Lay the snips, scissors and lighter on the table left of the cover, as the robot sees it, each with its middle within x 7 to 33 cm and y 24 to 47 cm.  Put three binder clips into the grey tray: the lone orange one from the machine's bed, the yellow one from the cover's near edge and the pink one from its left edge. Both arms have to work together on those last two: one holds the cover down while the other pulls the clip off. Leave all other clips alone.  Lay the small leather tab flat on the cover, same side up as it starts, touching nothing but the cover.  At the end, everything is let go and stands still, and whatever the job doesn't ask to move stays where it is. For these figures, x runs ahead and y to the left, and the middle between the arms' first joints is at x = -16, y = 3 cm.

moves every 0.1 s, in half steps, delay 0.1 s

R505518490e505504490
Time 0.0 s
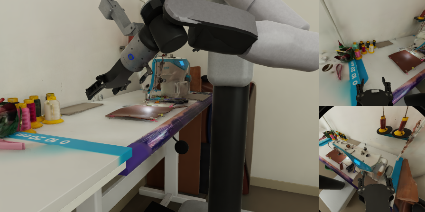C511 R550494636419557487486502599070e646463574 L462527418443558558569497572071e579497401

R517564461500498496500e515512463
R528616414499496492500e527522428
R520640362496494498500e532532395
R497628322493492509500e527536376
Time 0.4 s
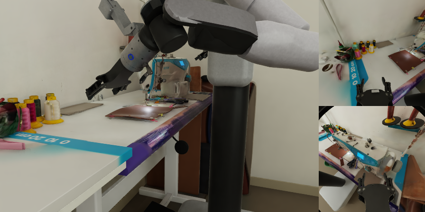C511 R554513621421560486483501599070e649466563 L462527418443558558569497572071e579497401

R469594302491492519500e516534368
R446544311492492527500e505528377
R439504346492496529500e497522400
R453488405496498522500e493514436
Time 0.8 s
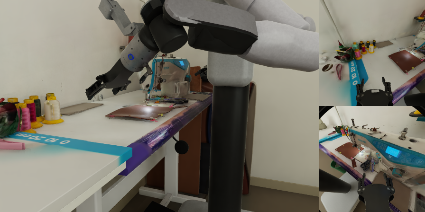C511 R546526585414546479478503598070e652471542 L462527418443558558569497572071e579497401

R477490460499500510500e496508472
R493496492
hold
hold
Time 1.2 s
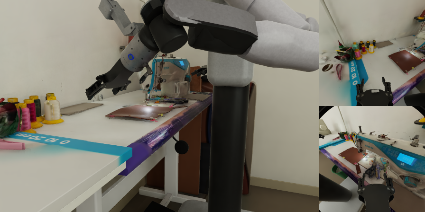C511 R543524580412542479478502597070e651472536 L462527418443558558569497572071e579497401

hold
R492502499500500502500e501502508
R476506498501496508500e502500530
R457512491503492514500e503496562
R445522486503492516500e500490588
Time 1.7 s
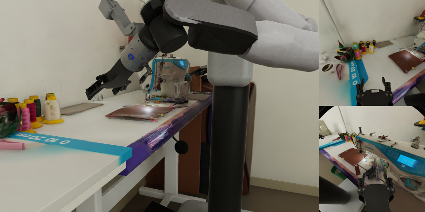C511 R539525580410539479477500597070e651472541 L462527418443558558569497572071e579497401

R440528472499490518500e494486609
R447536462495490516500e483480622
R459542457493492513500e471476628
R477546458493494509500e461472625
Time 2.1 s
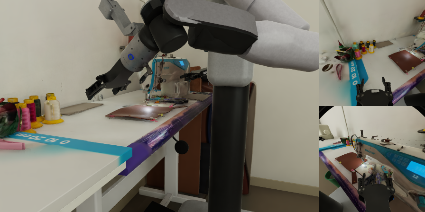C511 R527529576407526476474496596070e649469561 L462527418443558558569497572071e579497401

R495550462490496505500e452470616
R512550473490498501500e447470604
R521544482494498496500e448472584
R522534492496498496500e457478563
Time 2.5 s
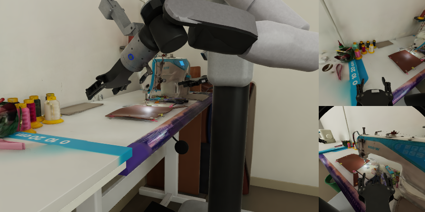C511 R526537571405520474474500597070e641464583 L462527418443558558569497572071e579497401

R518522495e471486538
R510512497e487494515
hold
hold
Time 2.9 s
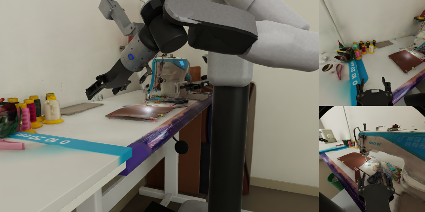C511 R528541570406520474473502596070e635462590 L462527418443558558569497572071e579497401

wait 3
R496500498498500498500e494498506
R483500489494500498500e478496524
R470498478492500497500e457492543
R464498471489498493500e436484559
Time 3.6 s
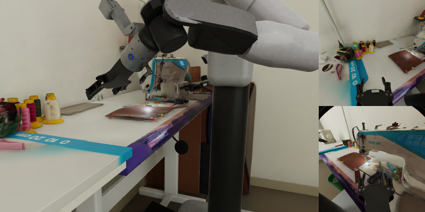C511 R527541570406521474474505597070e632461593 L462527418443558558569497572071e579497401

R468506470489496485500e419474566
R480518479492498478500e403460567
R496526498500502474500e394448562
R512530521510504469500e393434550
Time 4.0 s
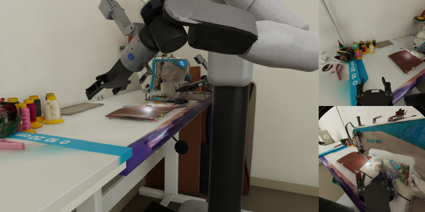C511 R523546567409534475479515597070e613453606 L462527418443558558569497572071e579497401

R523530546518506467500e398424536
R535526562522508466500e407426523
R539520569522510470500e423432510
R531508566520508478500e444446502
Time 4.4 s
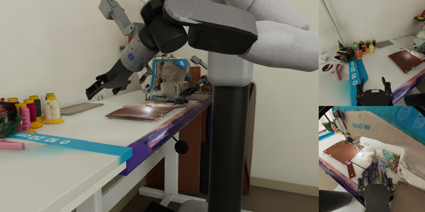C511 R528551578417555486488506599070e597442612 L462527418443558558569497572071e579497401

R521500543513504487500e466466498
R507498516506502496500e486484499
hold
R498498496
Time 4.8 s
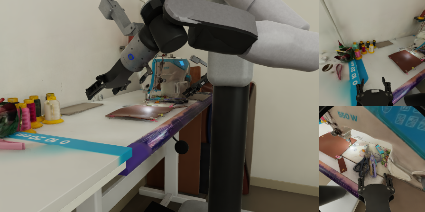C511 R532552586422562494491499600070e590435613 L462527418443558558569497572071e579497401

R498498496
hold
hold
hold
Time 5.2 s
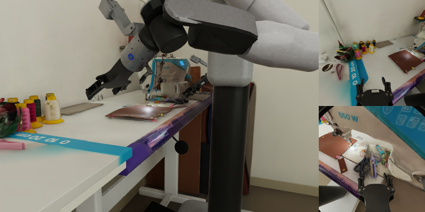C511 R531551585422562493491499600070e590435613 L462527418443558558569497572071e579497401

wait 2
R498504500500500500466
R496508500500500500466
R496510500500500500477
R496510502500500500494
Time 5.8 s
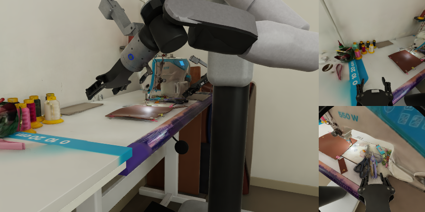C511 R531552585422562493491499600038e592437613 L462527418443558558569497572071e579497401

R496510500
R496510502
R496510500
R494510502
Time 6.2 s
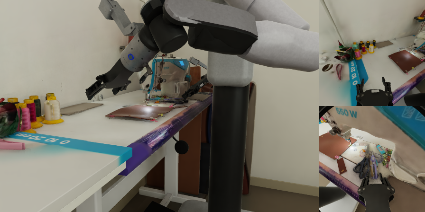C511 R530554585422562493491499600037e593438613 L462527418443558558569497572071e579497401

R494508500
R496508502
R496510500e524514496
R496510502e524514496
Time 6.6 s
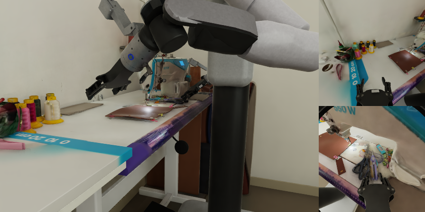C511 R529556584422562493491500600037e596441613 L462527418443558558569497572071e579497401

R492508503
R494510502
R500500500
R500500500
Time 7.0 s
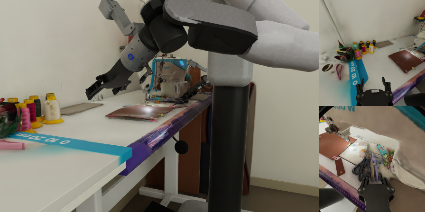C511 R527557584421561493491500600037e600443612 L462527418443558558569497572071e579497401

hold
hold
hold
hold
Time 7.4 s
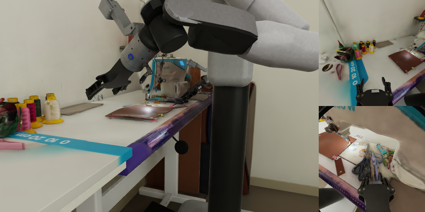C511 R528557584422562493491499600037e599443612 L462527418443558558569497572071e579497401

R500500500498500502464
R500500500498500502464
R500500502500500500477
R500500502500500500477
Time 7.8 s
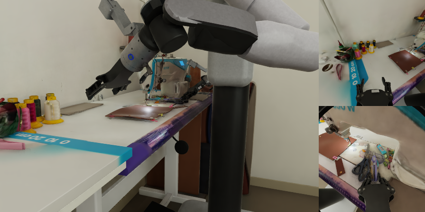C511 R527557584421561493491500600024e600443612 L462527418443558558569497572071e579497401

R500500502500500500477
hold
R506492498
R512482493
R533468480
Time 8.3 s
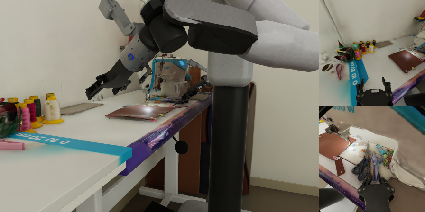C511 R528556584421561493492500600024e598441612 L462527418443558558569497572071e579497401

R552458470
R564458465
R562458465
R537476479
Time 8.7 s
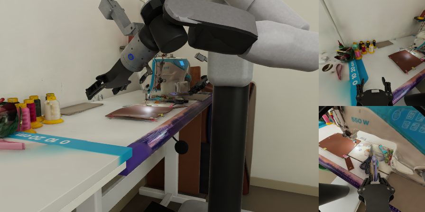C511 R538547579421560493491499600024e591435612 L462527418443558558569497572071e579497401

R514494493
hold
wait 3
R497498492500498500490e504502500
R494502472498494502490e520510501
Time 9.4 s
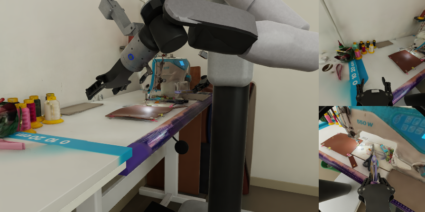C511 R541546577421561493491500600024e590433612 L462527418443558558569497572071e579497401

R490506445492488505490e540526501
R482510419489482509490e560540498
R473510400489478511490e572556495
R463508382489474513490e577572488
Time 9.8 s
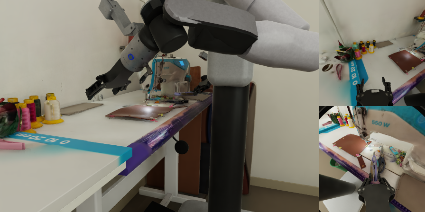C511 R539547564421558480479504598024e597439612 L462527418443558558569497572071e579497401

R452500367487470517490e575588480
R441494358489468519490e568606473
R431486353491468521490e554618464
R427478353491466521490e537626457
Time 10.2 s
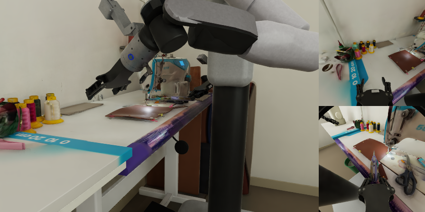C511 R531549535424549458455507589024e611457607 L462527418443558558569497572071e579497401

R423470355493466521490e518628451
R422464365497468520490e500626446
R427456375499472520490e482616445
R432452391501474518490e470604446
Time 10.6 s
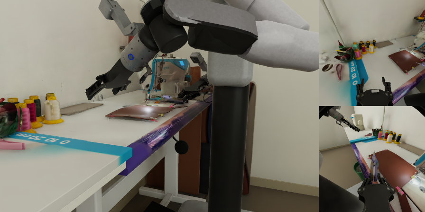C511 R518544506432539438433502574024e614481598 L462527418443558558569497572071e579497401

R441452406501478514490e464588450
R448456426501484512490e463570457
R462464445501488510490e467550466
R478476468500492506490e480528479
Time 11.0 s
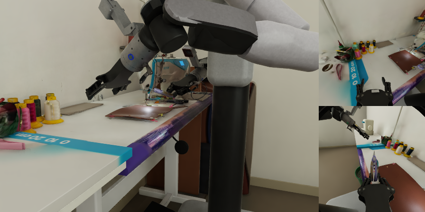C511 R508536489439535429423494563024e608497589 L462527418443558558569497572071e579497401

R491490487e491512491
R496498496
hold
hold
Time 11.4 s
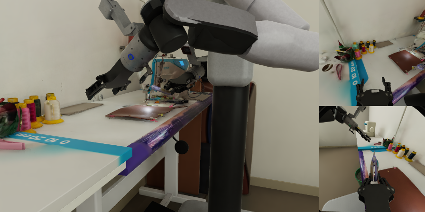C511 R506534486440534427421493561024e605500587 L462527418443558558569497572071e579497401

hold
R488508499500504498490e492508495
R457526491499508492490e466530480
R422548472499512484490e427552463
R392556450501512480490e386564448
R382554422505508480490e353558437
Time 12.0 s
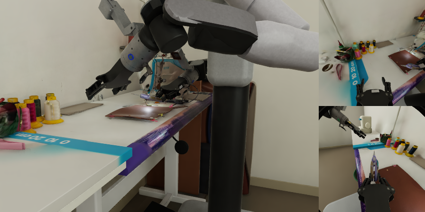C511 R496542483439540432425500567024e596506582 L462527418443558558569497572071e579497401

R385542404511500481490e332538430
R400530395519494485490e326514427
R415516408523490490490e341490431
R438504426522490496490e374478443
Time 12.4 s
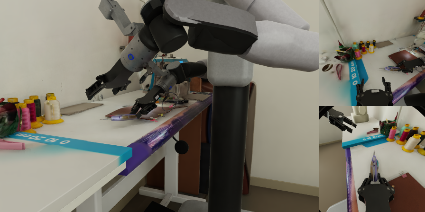C511 R476553465446555437426505567024e567513569 L462527418443558558569497572071e579497401

R459500457516494499490e421480464
R483498481508496499490e467490482
R496500496
hold
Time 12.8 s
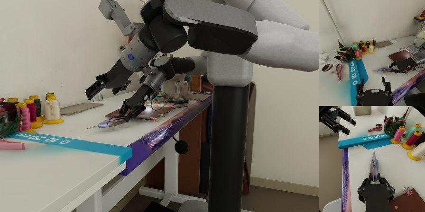C511 R469553458449562440424500565024e552510562 L462527418443558558569497572071e579497401

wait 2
R500504500
R500508500
R500510500
R502512498
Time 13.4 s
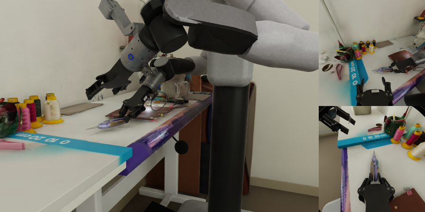C511 R469554458449562440424499565024e552510562 L462527418443558558569497572071e579497401

R504512498
R506512498
R504514498
R504514498
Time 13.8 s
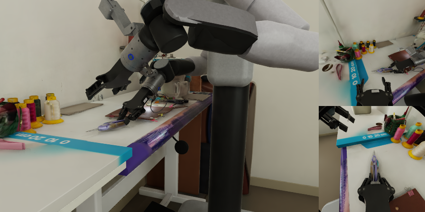C511 R469556458449562440424499565024e552510562 L462527418443558558569497572071e579497401

R504514498
R504512496
R504512498
R506510500
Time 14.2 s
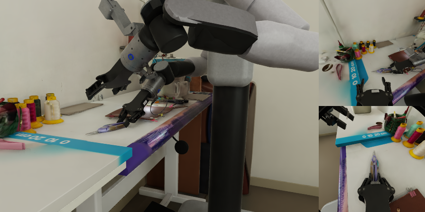C511 R468557458448561440424499565024e552510561 L462527418443558558569497572071e579497401

R506510500
R500500500500500500490
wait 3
R500498500500500500540
R500496500500500500540
R500480500500500500540
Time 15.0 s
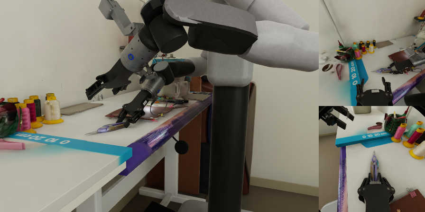C511 R468557458448561440424499565039e552510561 L462527418443558558569497572071e579497401

R500466500500500500521
R500442500498500502508
R502428500
R500450498
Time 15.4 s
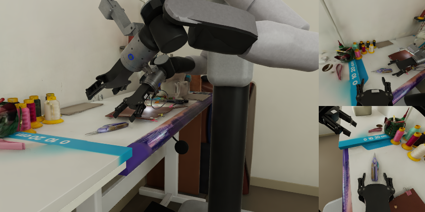C511 R470550457449562440424499564070e551510562 L462527418443558558569497572071e579497401

R496478498
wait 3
R498500506e502500506
R504506522498504504500e516500521
R511512545497510510500e531498546
